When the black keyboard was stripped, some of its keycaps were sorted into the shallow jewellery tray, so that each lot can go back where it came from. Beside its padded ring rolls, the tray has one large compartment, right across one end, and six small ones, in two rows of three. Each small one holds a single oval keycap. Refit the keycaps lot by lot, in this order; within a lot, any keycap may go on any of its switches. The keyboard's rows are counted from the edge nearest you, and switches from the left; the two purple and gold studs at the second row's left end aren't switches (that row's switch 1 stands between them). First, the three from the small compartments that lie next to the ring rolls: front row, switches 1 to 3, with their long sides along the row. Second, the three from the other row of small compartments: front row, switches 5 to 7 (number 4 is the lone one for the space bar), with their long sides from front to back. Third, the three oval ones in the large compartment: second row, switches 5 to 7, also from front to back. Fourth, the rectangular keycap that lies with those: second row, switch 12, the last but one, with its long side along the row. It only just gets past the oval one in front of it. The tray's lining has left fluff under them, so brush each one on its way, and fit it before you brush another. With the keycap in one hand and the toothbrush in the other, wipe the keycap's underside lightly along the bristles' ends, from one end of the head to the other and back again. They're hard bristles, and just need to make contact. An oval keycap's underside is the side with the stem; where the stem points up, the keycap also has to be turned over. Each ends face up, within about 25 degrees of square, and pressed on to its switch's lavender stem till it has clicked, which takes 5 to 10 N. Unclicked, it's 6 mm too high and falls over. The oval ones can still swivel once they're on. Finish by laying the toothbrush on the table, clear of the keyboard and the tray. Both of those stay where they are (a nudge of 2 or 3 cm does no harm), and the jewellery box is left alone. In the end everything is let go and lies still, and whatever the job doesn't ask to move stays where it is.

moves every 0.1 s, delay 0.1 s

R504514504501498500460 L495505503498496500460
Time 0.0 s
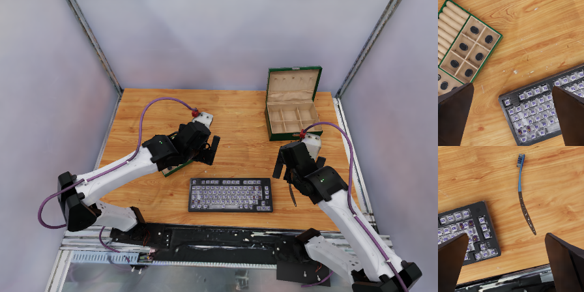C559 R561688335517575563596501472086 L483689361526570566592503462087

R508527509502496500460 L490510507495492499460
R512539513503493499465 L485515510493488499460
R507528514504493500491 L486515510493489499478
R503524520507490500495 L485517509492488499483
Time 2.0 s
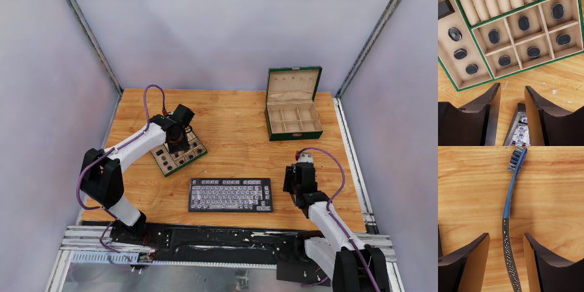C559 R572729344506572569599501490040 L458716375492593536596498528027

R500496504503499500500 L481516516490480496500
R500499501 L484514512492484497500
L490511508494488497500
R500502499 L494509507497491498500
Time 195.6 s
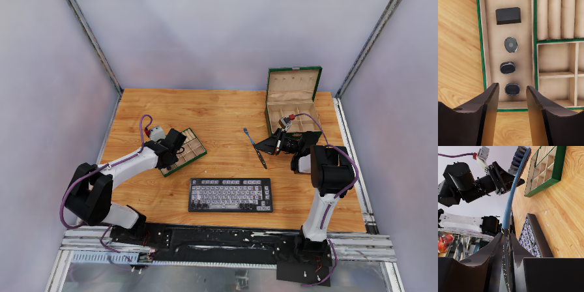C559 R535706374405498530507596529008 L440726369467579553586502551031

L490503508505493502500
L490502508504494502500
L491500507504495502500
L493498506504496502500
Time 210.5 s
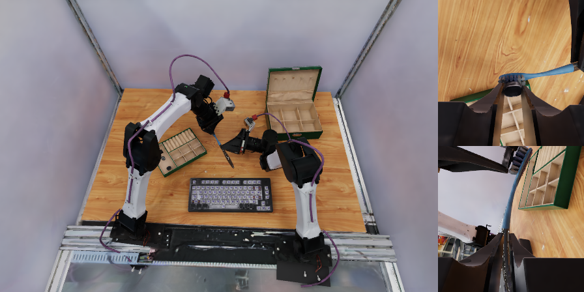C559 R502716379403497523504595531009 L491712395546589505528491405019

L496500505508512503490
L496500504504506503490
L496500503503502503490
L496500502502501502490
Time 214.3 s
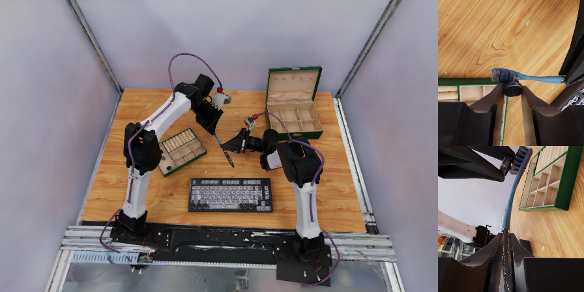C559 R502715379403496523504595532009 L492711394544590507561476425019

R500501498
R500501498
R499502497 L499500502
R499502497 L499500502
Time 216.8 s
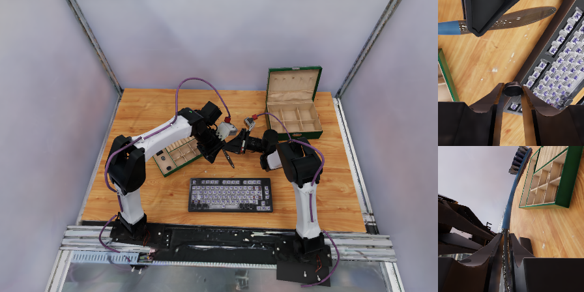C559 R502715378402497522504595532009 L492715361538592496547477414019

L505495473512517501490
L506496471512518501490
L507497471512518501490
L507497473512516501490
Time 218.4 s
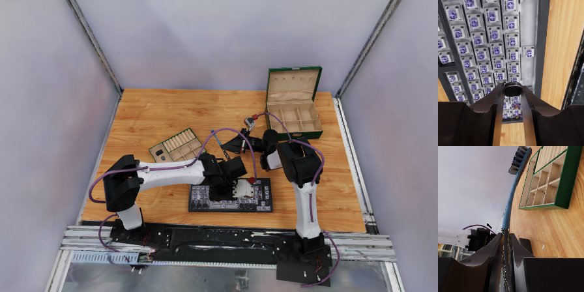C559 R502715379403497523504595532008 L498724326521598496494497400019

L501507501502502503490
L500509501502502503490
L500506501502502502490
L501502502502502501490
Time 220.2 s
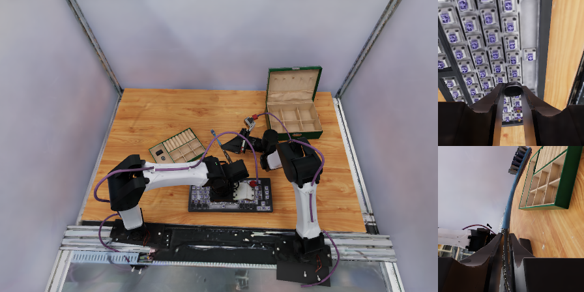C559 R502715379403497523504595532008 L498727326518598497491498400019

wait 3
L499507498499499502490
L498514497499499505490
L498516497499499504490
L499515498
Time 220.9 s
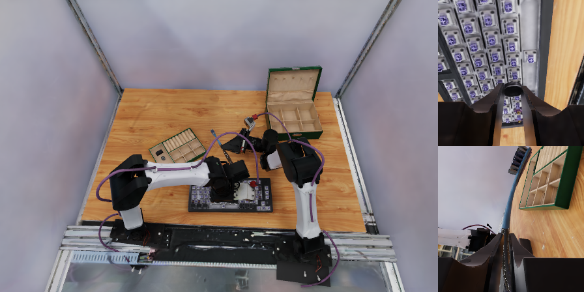C559 R502715379403497523504595532008 L498729325516599495491497400019

L497514498500499502490
L493518498499499504490
L488524496498499507490
L483529495498499509490
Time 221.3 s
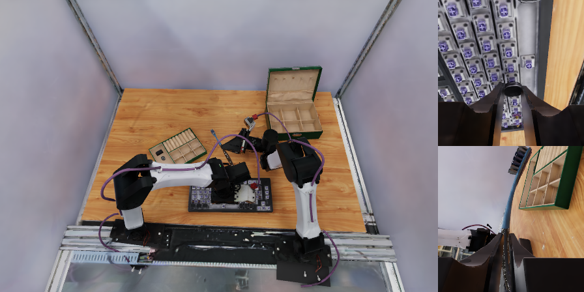C559 R502715379403497523504595532008 L498731325514599495491496401019

L480533494497499511490
L476535493497499512490
L476532493497499511490
L476532493497499511490
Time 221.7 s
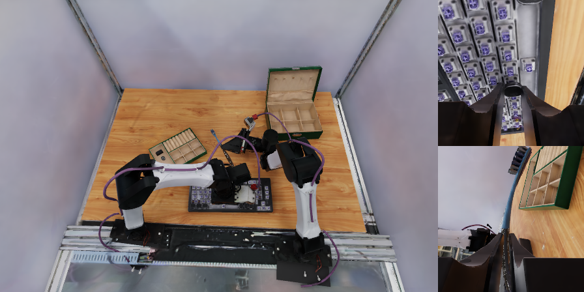C559 R502715379403497523504595532008 L497732325513599495491496401019

L484522495498499507490
L492513498499499503490
L496507499500499501490
L499502500501499499490
L499502500
L499502500
L499502500
L499503500
L499503500
L499503500
L499503500
L499502500
L499503500
L499503500
L499502500
L499502500
L499502500
L499502500
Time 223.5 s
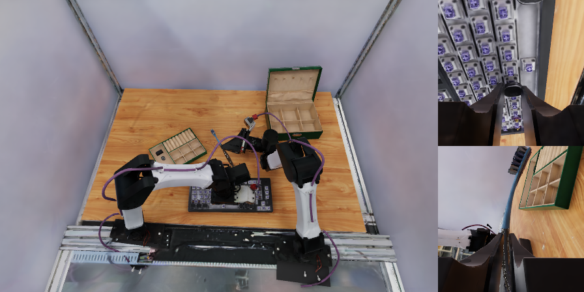C559 R502715379403497523504595532008 L497732325513599495491496400019

L499500500500500500514
L499498500500500500513
L499495500500500500512
L498492499
L494478500499497501500
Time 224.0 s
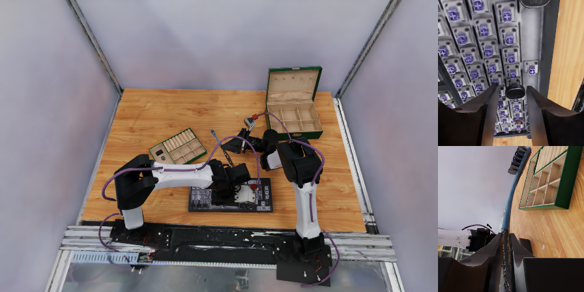C559 R502715379403497523504595532008 L498733325514599496491498400031

L492464502499494501500
L485462507499486501500
L481464511500480500500
L473474516500474500500
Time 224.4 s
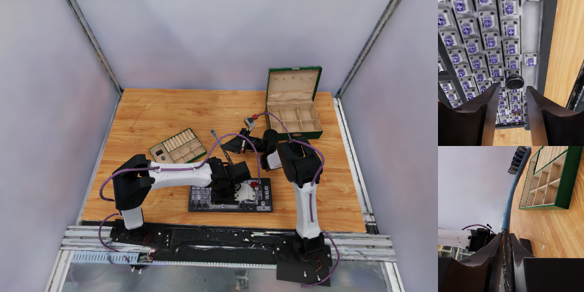C559 R502715379403497523504595532008 L497728326515599497496498400031

L468483518499471502500
L465491516499470503500
L466494514499470503500
L467494514499470502500
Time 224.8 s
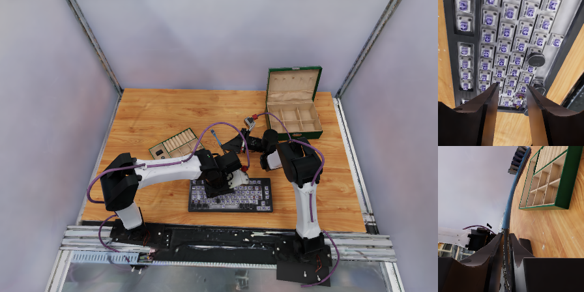C559 R502715379403497523504595532008 L491725331516599503522499402031

L470492515500470501500
L471492517500470500500
L473492517500470500500
L473493517500470500500
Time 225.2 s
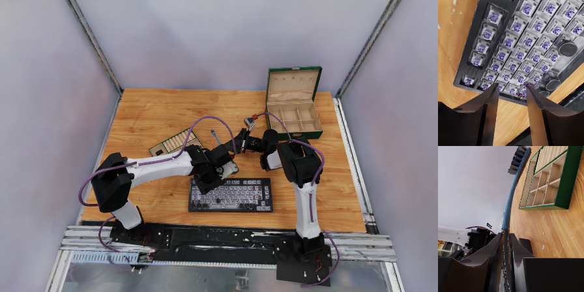C559 R502715379403497523504595532008 L483725336514599507547499412031

L473493517501470500500
L473494516501470500500
L473493516501470499500
L473493517501470499500
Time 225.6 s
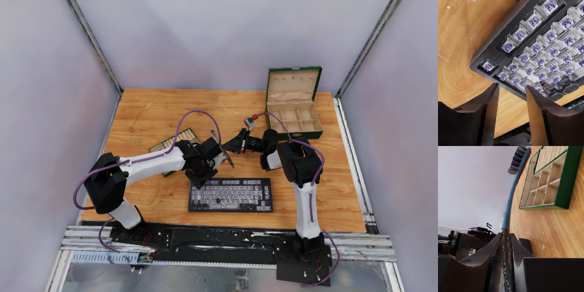C559 R502715379403497523504595532008 L476725341511599511570500428031

L473493517501470499500
L473494517502470500500
L473494516501470500500
L472495516501470500500
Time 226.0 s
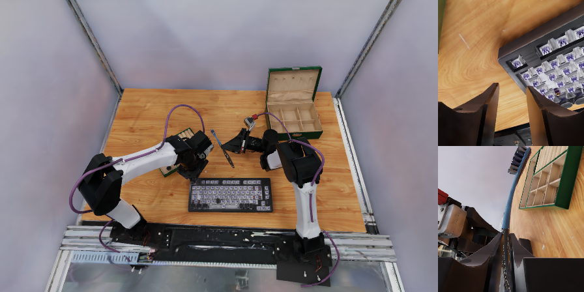C559 R502715379403497523504595532008 L470725346508598515587500451031

L472494516501470500500
L471494515501470500500
L472494515501471501500
L472494514501471501500
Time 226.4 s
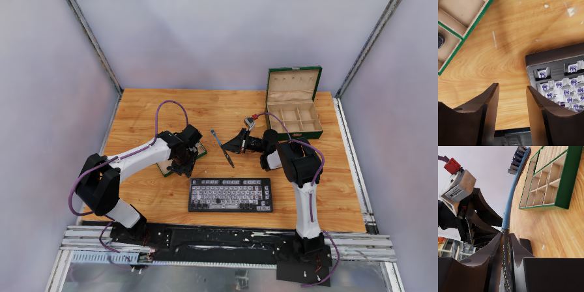C559 R502715379403497523504595532008 L463725352504598518597500477031

L471495514501470501500
L471495514501470501500
L470495513501470501500
L470495513500470501500
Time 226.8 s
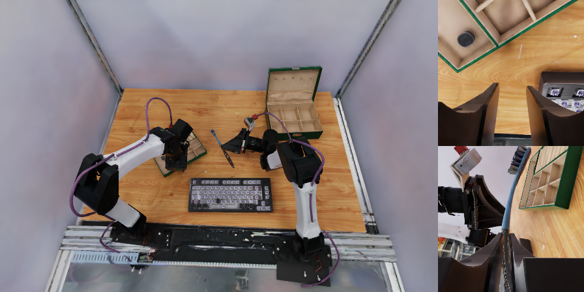C559 R502715379403497523504595532008 L456725358499598521600500504031

L470495513500470501500
L471497512500471501500
L473498511499473502500
L479498508499478502500
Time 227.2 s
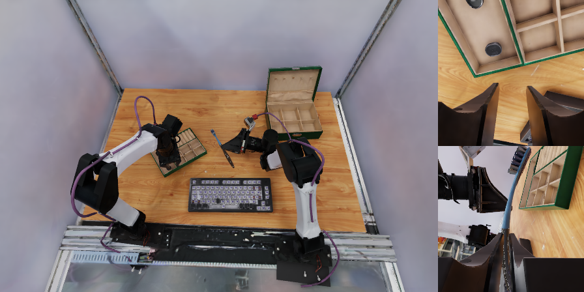C559 R502715379403497523504595532008 L449725363495597522595498532031

L483502506498483502500
L487504504498487502500
L488505504498490502500
L489506504499491502500
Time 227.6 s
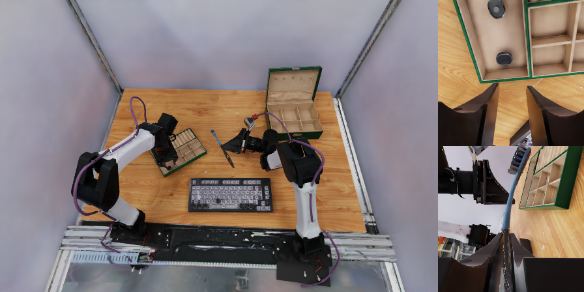C559 R502715379403497523504595532008 L446726365492597521589498545031

L488507503499492502500
L488508501498492502500
L487509500498492503500
L489507499497493503500
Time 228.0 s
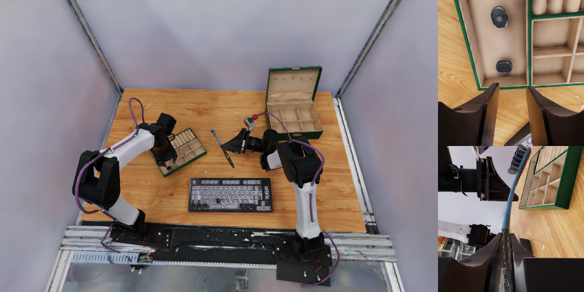C559 R502715379403497523504595532008 L445728367491597521586497550031

L490504498498495503500
L491502498498496502500
L491501497497497502500
L491501497497497502500
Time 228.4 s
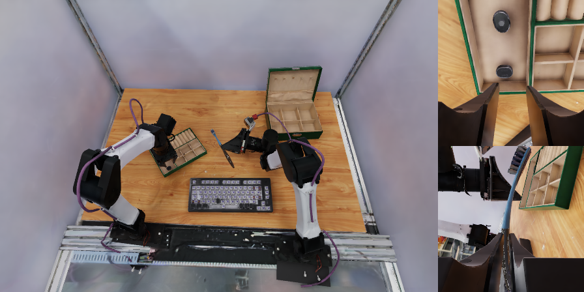C559 R502715379403497523504595532008 L444729367490597521585497552031

L492500496497497503500
L493500496497498502500
L495500496497498502500
L496499496
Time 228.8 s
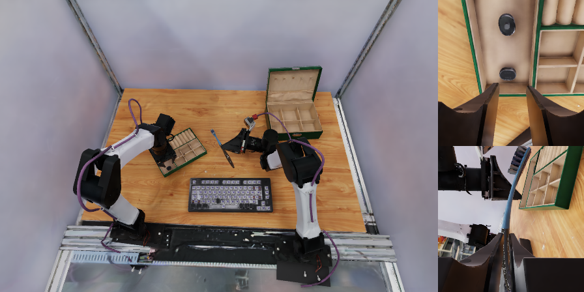C559 R502715379403497523504595532008 L443729367489597520584498554031

L498499498
L500498500
L501498502
L501498503
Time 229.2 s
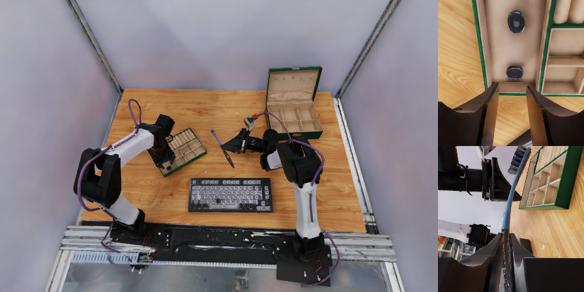C559 R502715379403497523504595532008 L442730366487598517583501555031

L502498503
L501498503
L501499502
hold
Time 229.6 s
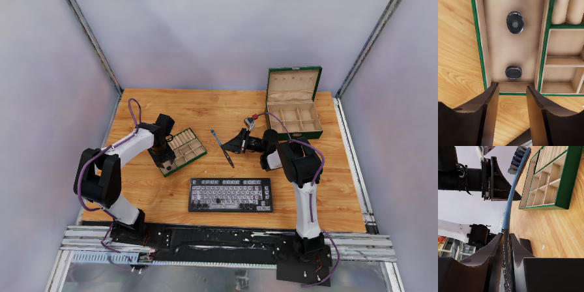C559 R502715379403497523504595532008 L442729366488598518583500555031

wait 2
L501503500
L501506500501501500500
L501509500
L501512499
L500512498
L500511496
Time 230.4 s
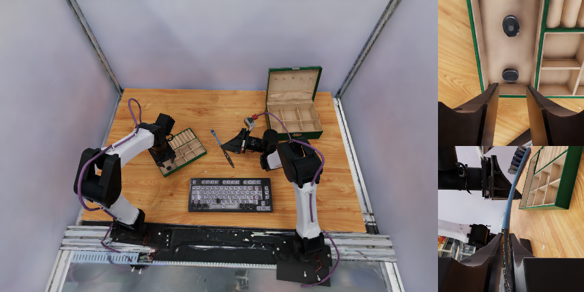C559 R502715379403497523504595532008 L442730367488597519583499555031

L500508496
L500507496
L499507495
L499507495
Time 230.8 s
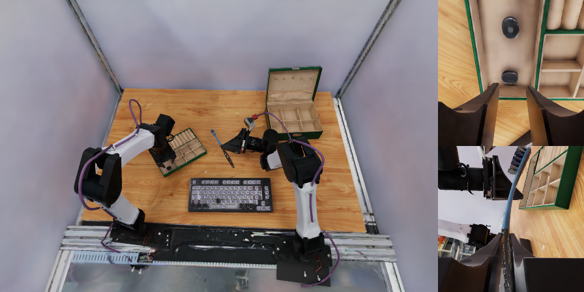C559 R502715379403497523504595532008 L442730367488597520583499555031

L500506495
L500503498
hold
hold
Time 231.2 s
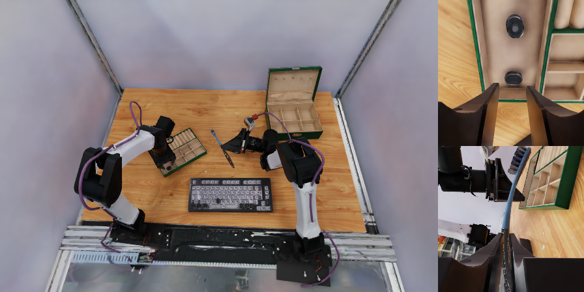C559 R502715379403497523504595532008 L442732366488597519583500555031

hold
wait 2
L500504499
L500507499499501500500
L500508499
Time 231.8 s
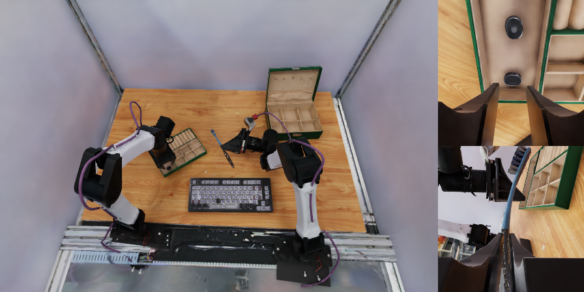C559 R502715379403497523504595532008 L442732366488597519583500555031

L500508500
L501509501
L501508501
L501508501
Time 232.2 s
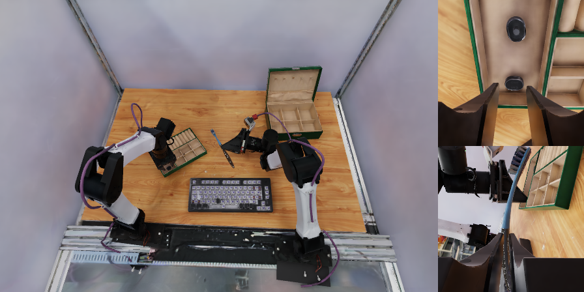C559 R502715379403497523504595532008 L442735366487597518583500555031

L501508501
L501505501
L501503501
hold
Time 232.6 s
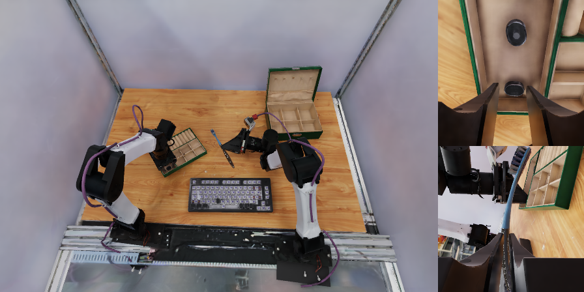C559 R502715379403497523504595532008 L442737366487597518583500555031

hold
hold
hold
L501501500500501500469
L501501500500501500469
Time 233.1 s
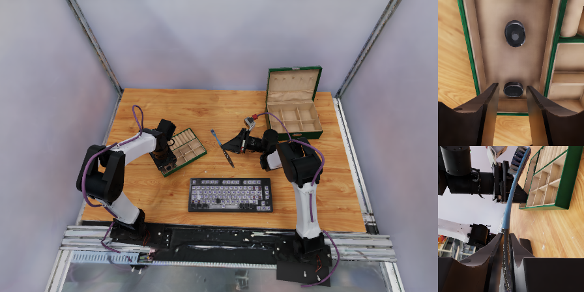C559 R502715379403497523504595532008 L442737366488597519583500555025

L501500500500501500481
L500500500500500500482
L500500499500500500482
hold
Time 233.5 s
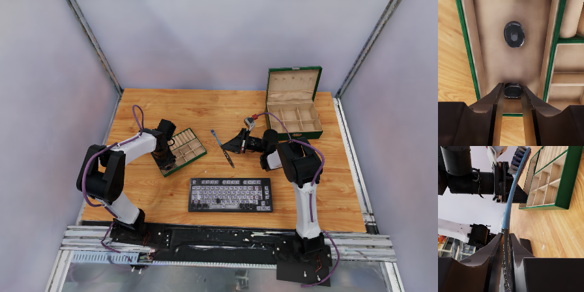C559 R502715379403497523504595532008 L442737366488597519584500555019

hold
L500484500
L500468500
L505454503501504499490
L511442507503507497490
L519448511504514496490
L526461509503520495490
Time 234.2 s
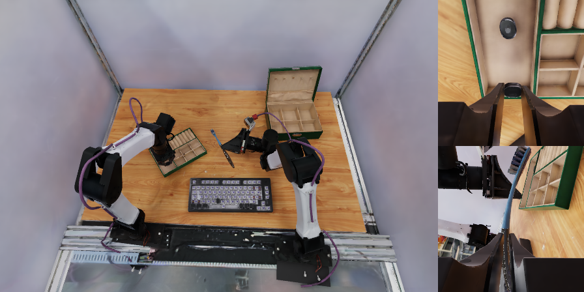C559 R502715379403497523504595532008 L443727369488597521585499552019

L531474507502525494490
L533480508502526493490
L535481512503527492490
L537482516504527492490
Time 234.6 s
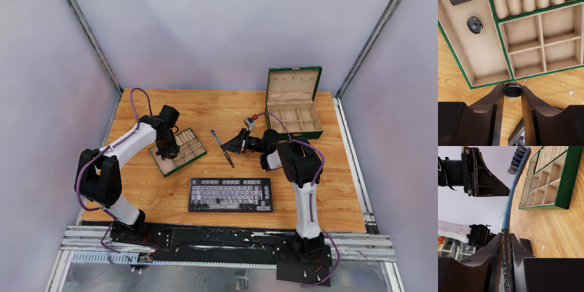C559 R502715379403497523504595532008 L450720372497597526594494533019

L539482518505528491490
L540481520506528490490
L541480522507529490490
L541479522507529489490
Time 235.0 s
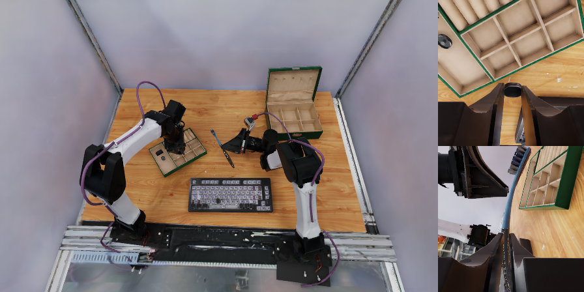C559 R502715379403497523504595532008 L459717375508596527599489508019

L543479522507529489490
L543478521507529489490
L543478520507529489490
L543478520507530489490
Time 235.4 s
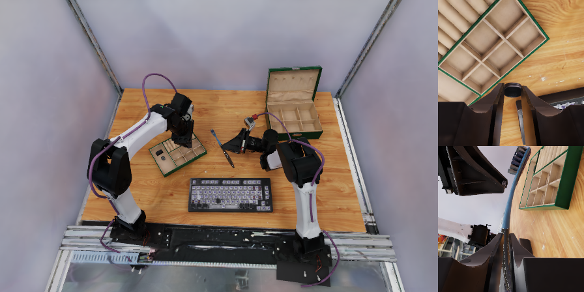C559 R502715379403497523504595532008 L468714381521594527597483483019

L543478519507530489490
L543478518507530488490
L540479514506528489490
L536480510504526490490
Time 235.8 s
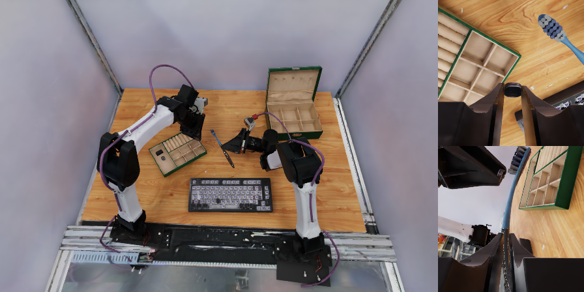C559 R502715379403497523504595532008 L478711388534591525588479458019

L531481506503523491490
L523484502502517493490
L520486499501514493490
L518486498501512494490
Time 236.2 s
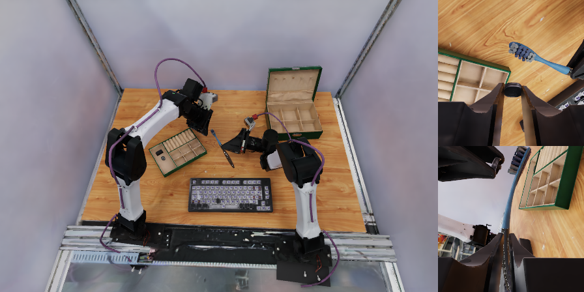C559 R502715379403497523504595532008 L484708392542588522578477442019

L519486500501512493490
L519486501501511493490
L518486500500511493490
L518486500500511494490
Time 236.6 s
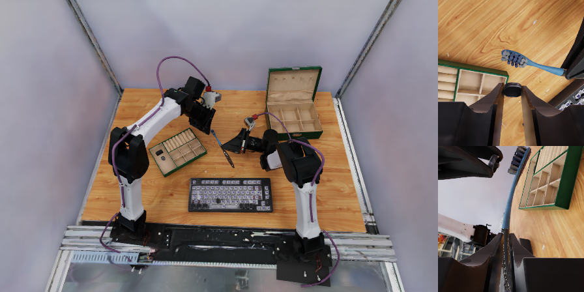C559 R502715379403497523504595532008 L487708393545587519573476436019

L518486500500511494490
L515488498500509494490
L512489496500506494490
L510489494499505495490
